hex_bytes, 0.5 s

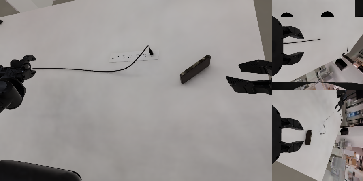R 160 499 262, -51 62 60, 77 0 64, 49. L -785 577 538, -36 67 65, 33 -56 76, 60. Camera 714, -27 86 44, 95 30 0

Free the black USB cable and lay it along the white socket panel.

done
